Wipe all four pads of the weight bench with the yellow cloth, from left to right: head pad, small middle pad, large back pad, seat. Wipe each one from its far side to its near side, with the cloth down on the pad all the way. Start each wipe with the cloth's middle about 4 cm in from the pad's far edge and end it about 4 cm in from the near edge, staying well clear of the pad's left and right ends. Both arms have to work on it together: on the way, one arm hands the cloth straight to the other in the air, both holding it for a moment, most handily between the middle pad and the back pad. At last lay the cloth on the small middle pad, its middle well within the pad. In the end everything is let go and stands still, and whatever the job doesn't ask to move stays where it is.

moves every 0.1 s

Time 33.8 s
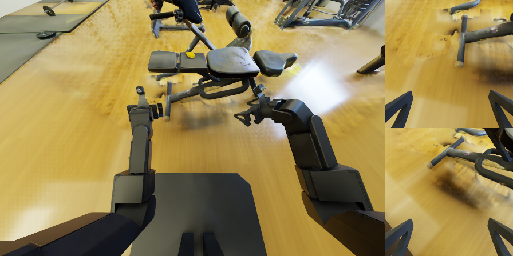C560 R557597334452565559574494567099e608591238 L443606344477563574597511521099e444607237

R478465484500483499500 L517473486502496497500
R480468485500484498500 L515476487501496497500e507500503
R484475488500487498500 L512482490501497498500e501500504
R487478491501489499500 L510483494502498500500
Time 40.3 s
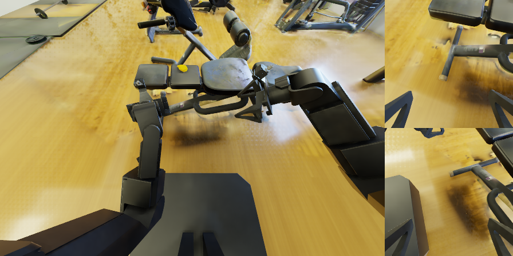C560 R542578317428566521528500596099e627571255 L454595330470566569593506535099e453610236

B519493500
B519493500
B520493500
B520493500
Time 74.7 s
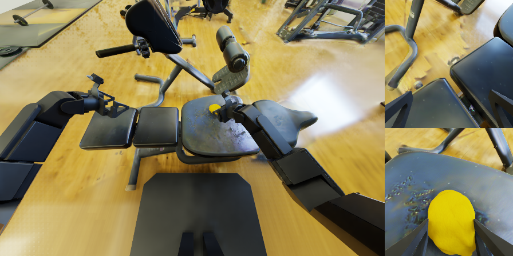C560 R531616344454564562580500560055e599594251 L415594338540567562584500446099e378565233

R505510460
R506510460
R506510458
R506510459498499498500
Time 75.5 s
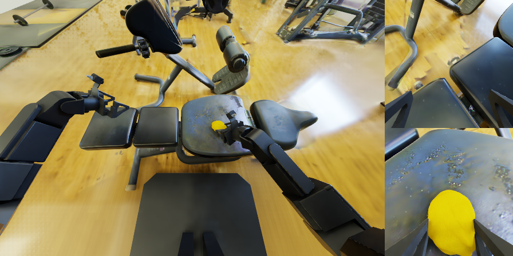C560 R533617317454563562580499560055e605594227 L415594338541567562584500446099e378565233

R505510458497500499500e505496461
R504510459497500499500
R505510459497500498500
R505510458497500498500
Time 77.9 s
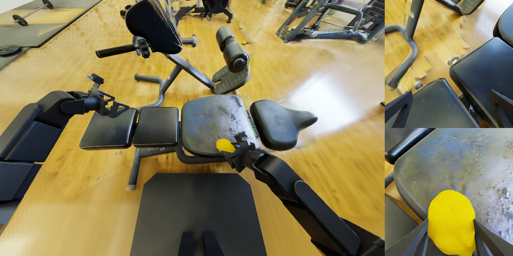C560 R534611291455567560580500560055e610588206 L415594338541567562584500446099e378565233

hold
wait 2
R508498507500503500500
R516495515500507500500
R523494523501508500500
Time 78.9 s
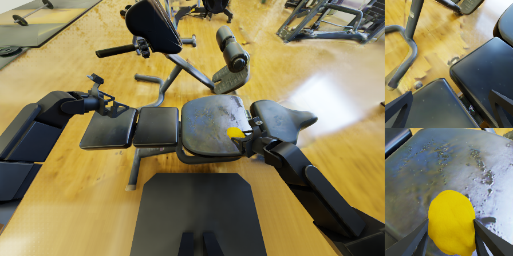C560 R546606303462565565587500550055e613587211 L415594338541567562584500446099e378565233

R530504527499507499500
R522505518499505499500
R523506518499504498500
R524506521498505500500
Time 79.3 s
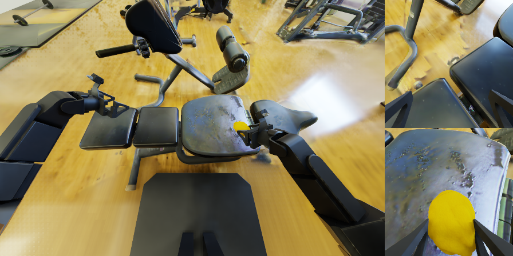C560 R556606312467566568590501543055e615586215 L415594338541567562584500446099e378565233

R532504528499507499500
R523505519499505499500
R522507518499505499500
R524507522499505500500
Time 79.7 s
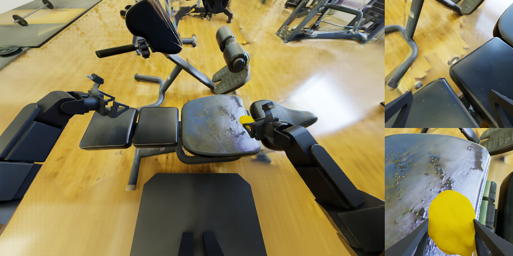C560 R564606321471566570593501537055e617585220 L415594338541567562584500446099e378565233

R532505528499507499500
R525506519499505498500
R522507517498505499500
R524509520498505500500
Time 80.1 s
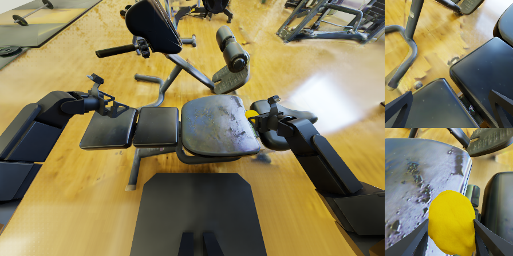C560 R573607329476566571595501532055e618584225 L415594338541567562584500445099e378565233

R531507528499507500500
R525507518498506499500
R523508517498505499500
R525509521499505500500
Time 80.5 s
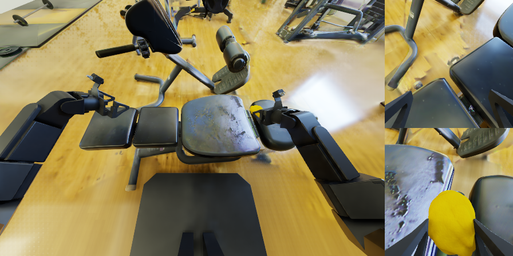C560 R581607338481566573597500525055e618583230 L415594338541567562584500445099e378565233

R532510527499507500500
R524510517498505499500
R522511516498505500500
R525511520498505500500
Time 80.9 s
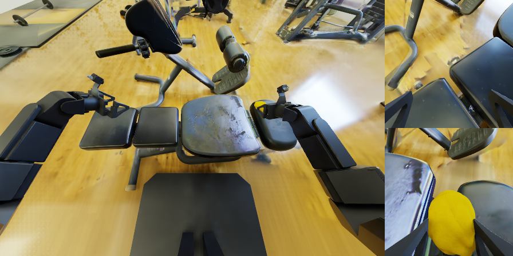C560 R589609345485566574598500520055e619583235 L415594338541567562584500446099e378565233

R530513525498507500500
R521512516498505500500e495502513
R519517514497505500500
R523518520499506500500
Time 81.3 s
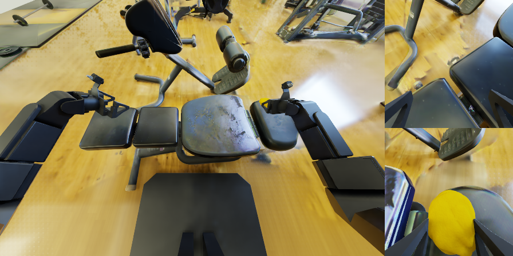C560 R600611354491566575599500512055e618582242 L415594338541567562584500445099e378565233

R525518524499507500500
R523525520497508500500
R518531517497508501500
R507533510496505501500
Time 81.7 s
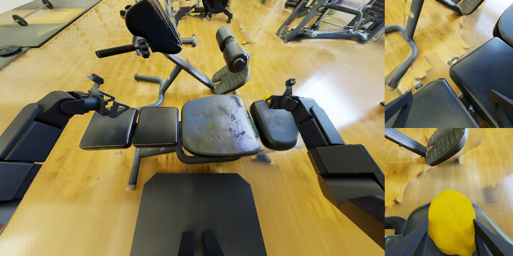C560 R610615364498565576600501501055e616582248 L415594338541567562584500446099e378565233

R501531503496502500500
R497521491497500500500
R496515481497500500500
R496512468
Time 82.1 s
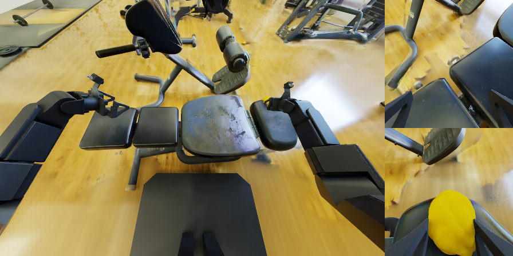C560 R611618363500565576600501499055e615582249 L415594338541567562584500445099e378565233

R496514457497499500500
R499513463497499499500
R500513463496499499500
R499513460496500500500
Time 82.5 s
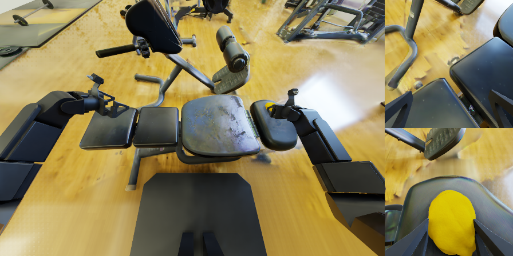C560 R611618349500565576600500500055e618583235 L415594338541567562584500446099e378565233

R499513455497500500500
R498512456
R499512456497499500500
R499511457496499500500
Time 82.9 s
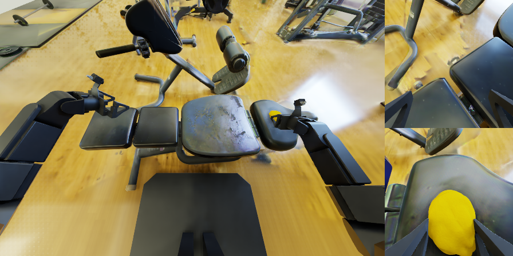C560 R611618336499564577600501500055e620582222 L415594338541567562584500445099e378565233

R500512456496500500500
R499512456e497496460
R499512456e496495460
R500511457
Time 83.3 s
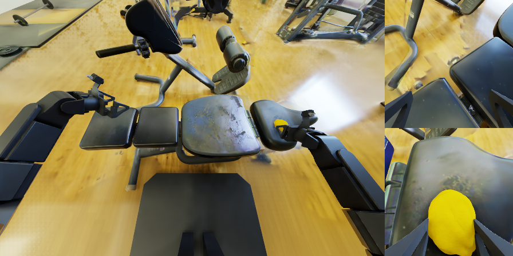C560 R613618320500565576600499500055e621578207 L415594338541567562584500445099e378565233

R497511457
R497511462
R496511466
R497510468
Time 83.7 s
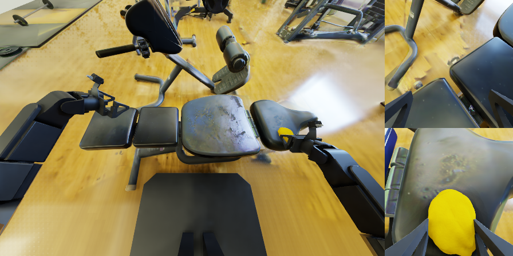C560 R613619309500565576600499500055e621575196 L415594338541567562584500445099e378565233

R497511477
R497505487
R497496493
R498485493
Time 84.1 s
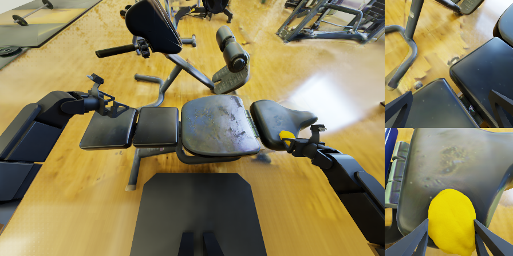C560 R613618304500567574600501500055e620573192 L415594338541567562584500445099e378565233

R498475495
R498481498
R498493499
R498504496
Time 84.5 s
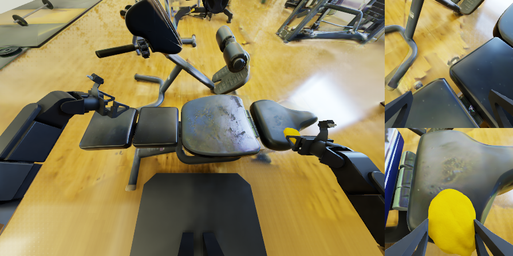C560 R613611304500567575600500500055e621571191 L415594338541567562584500445099e378565233

R499505495
R499505496
R499505496
R499504496
R499504497
R499502498
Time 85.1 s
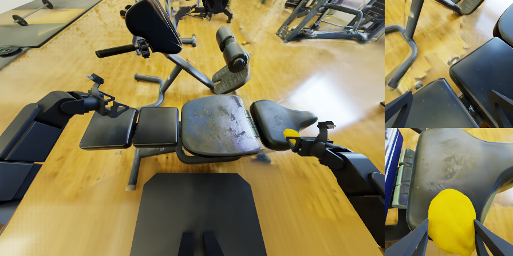C560 R613612303500567574600500500055e621570191 L415594338541567562584500445099e378565233

hold
hold
R492494501
R486487502
R471483506502496500500
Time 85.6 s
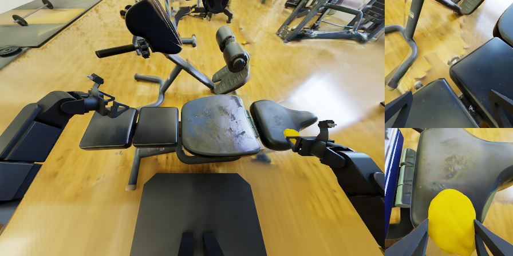C560 R610610303501569573600500499055e621571191 L415594338541567562584500445099e378565233

R461486508503494500500
R460488509502494502500
R460489509502494502500
R461490509503493501500
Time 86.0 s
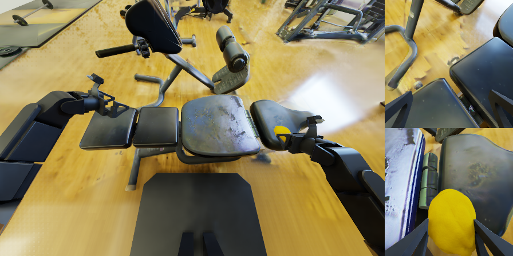C560 R596607305495568573600500507055e620575195 L415594338541567562584500445099e378565233

R457491508502493502500
R472493506501495501500
R470492508503495501500
R467495507502495500500
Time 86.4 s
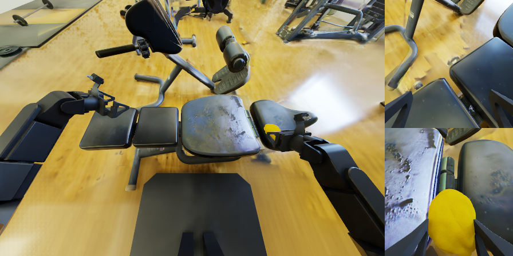C560 R585605306490568573599500513055e618579199 L415594338541567562584500445099e378565233

R456494508502493502500
R471493506502495502500
R472493507502495502500
R467496507501494500500
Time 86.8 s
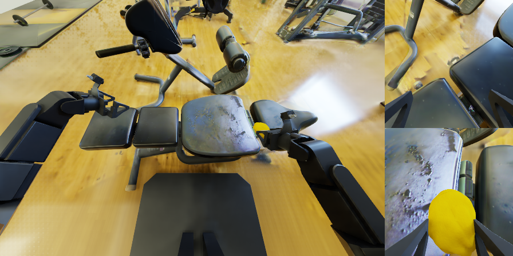C560 R573604308485568572598501520055e614584204 L415594338541567562584500445099e378565233

R457494509502493502500
R470494506502495502500
R472495506502495501500
R467496507501494500500
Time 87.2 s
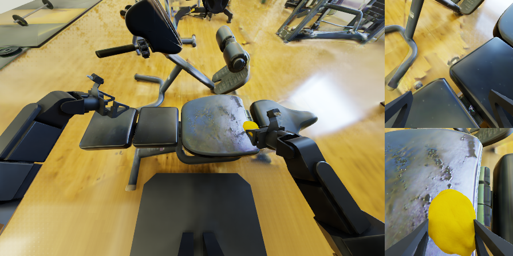C560 R562604309479568570596501527055e610589209 L415594338541567562584500445099e378565233

R457494509501493502500
R471494507502495502500
R472495506502495502500
R468497506501495500500e480515516
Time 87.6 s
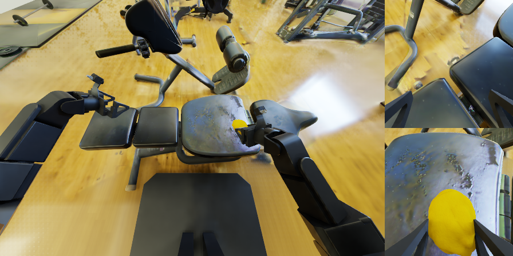C560 R550603311474567569594502534055e605594216 L416594338541567562584500445099e378565233

R458496509502493501500
R470498506501495502500
R474500506500496501500
R470502507500495500500
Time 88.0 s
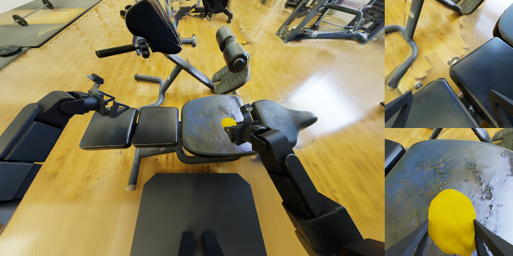C560 R538602313468566568591503541055e597599221 L416594338541567562584500445099e378565233

R459501509501493501500
R473501507500496500500
R474502506500496500500
R469502508501495500500
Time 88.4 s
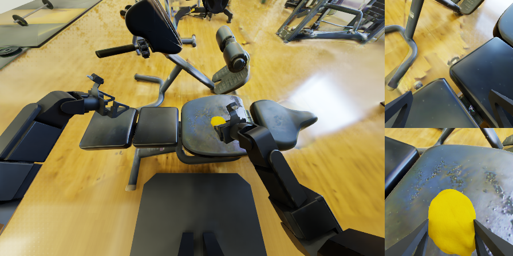C560 R526602314463565566588503547055e591602227 L415594338541567562584500445099e378565233

R459502508500493501500
R472501507500495500500
R474502507500496500500
R469504507500495500500
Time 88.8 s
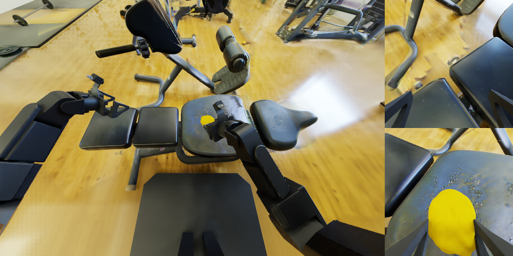C560 R515603316458565563585504553055e584604233 L416594338541567562584500445099e378565233

R458503508500493501500
R472502506500495500500
R474503507500496500500
R468503507501495499500
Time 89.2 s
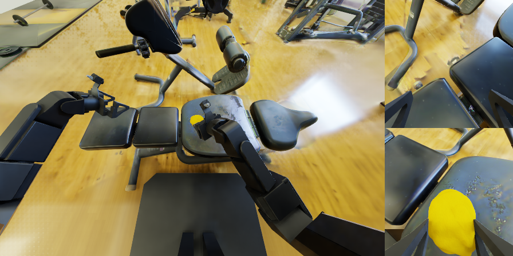C560 R503604318453565560581504559055e577606238 L416594338541567562584500445099e378565233

R459503508501493500500
R471501506500495501500
R475504506500496499500
R468506507500494499500
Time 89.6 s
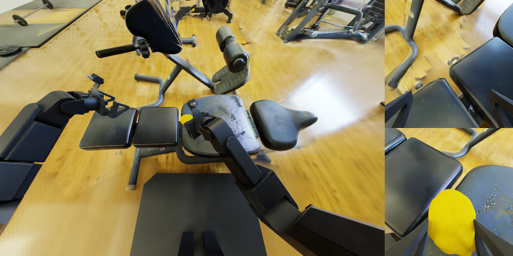C560 R492605319449565557577504564055e570606244 L416594338541567562584500445099e378565233

R458505508501493500500
R472503506500496500500
R474506505500495499500
R468506506501494499500
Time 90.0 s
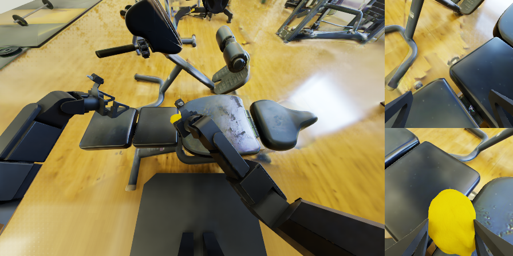C560 R480606321444564553572505569055e563606249 L416594338541567562584500445099e378565233

R460507508500493500500
R471504505500495500500
R475508505500496499500
R468510505500494499500e490491525
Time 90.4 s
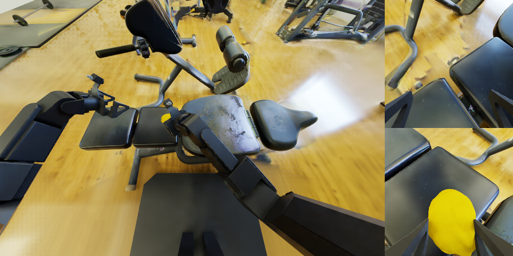C560 R469608322440563549567505574055e557604254 L416594338541567562584500445099e378565233

R464511505500493499500e488489530
R466512507501492499500
R469518505499493499500
R479521503499495498500
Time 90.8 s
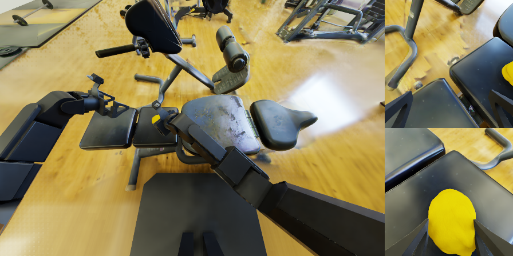C560 R456613324436563544560504580055e552601262 L415594338541567562584500445099e378565233

R487518502
R495511502500500499525e501496509
R496504501500500499525e502496509
R498501500501498499515
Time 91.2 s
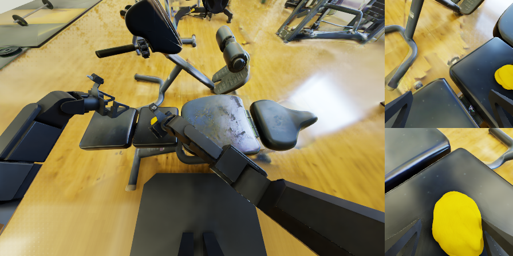C560 R453616324435562543559505581078e551600264 L415594338541567562584500445099e378565233

R501501502
R501502503
R501502503
R501502502
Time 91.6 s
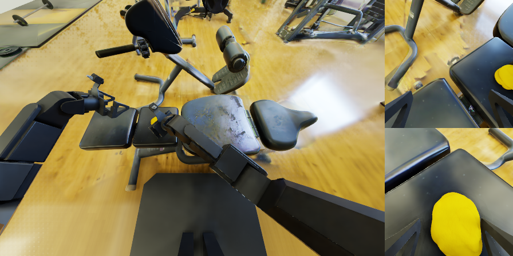C560 R453616324435562543559505581079e552600265 L415594338541567562584500445099e378565233

R505493497500500499521
R510484494500500499521
R517469487501500502511
R522460481501500503500
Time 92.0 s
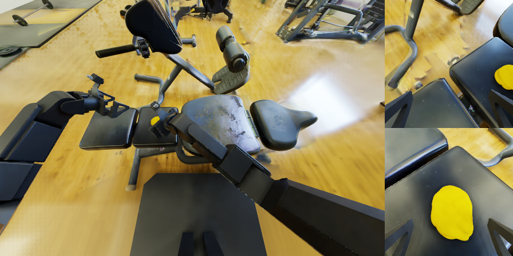C560 R458613323438565543559503581099e554600265 L415594338541567562584500445099e378565233

R526455477502500503500e524502494
R528454479502500503500e524501495
R521453482503499503500
R511451487502500504500
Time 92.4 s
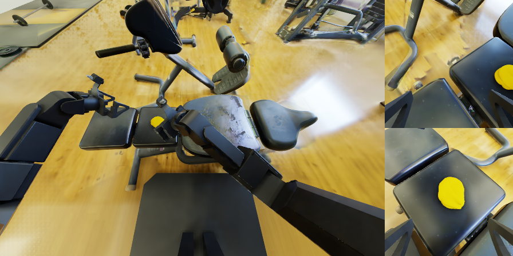C560 R470597314438566542559503581099e563601263 L415594338541567562584500445099e378565233

R505467494502500504500
R500480501502500504500
R500491503
R500493504
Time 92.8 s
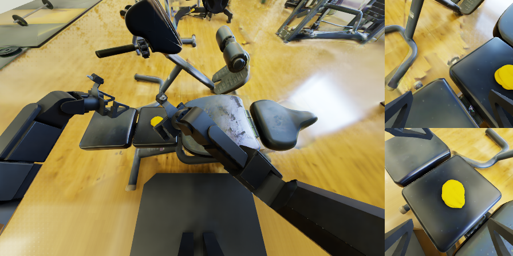C560 R470592312437565542558504581099e563600264 L415594338541567562584500445099e378565233

R500494503
R500494503
R499494501
R498495500
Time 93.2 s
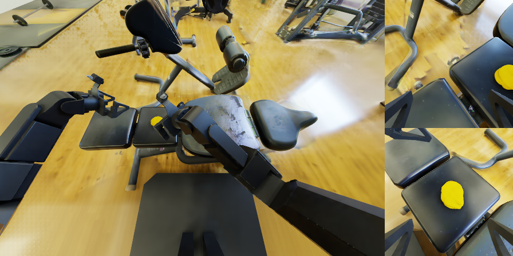C560 R470591313436564543559504581099e563600264 L415594338541567562584500445099e378565233

R499497500
hold
hold
hold
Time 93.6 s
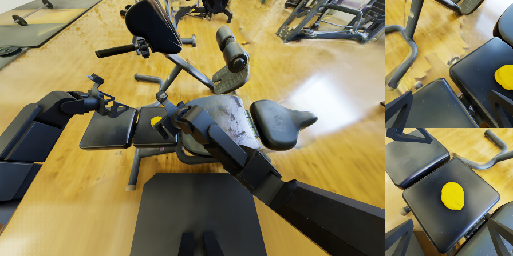C560 R470591313436564543559504581099e562600264 L415594338541567562584500445099e378565233

hold
hold
hold
hold
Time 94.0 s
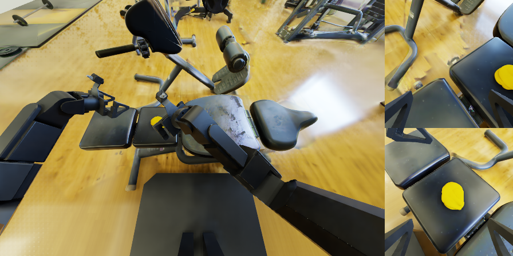C560 R470591313436564543559504581099e562600264 L415594338541567562584500445099e378565233

hold
hold
hold
hold
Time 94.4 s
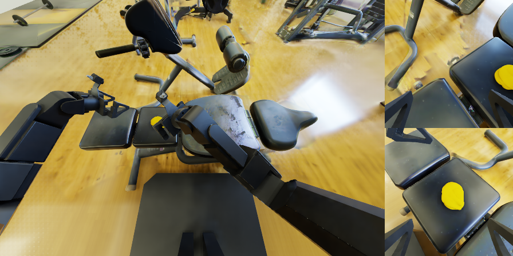C560 R470591313436564543559504581099e562600264 L415594338541567562584500445099e378565233

done
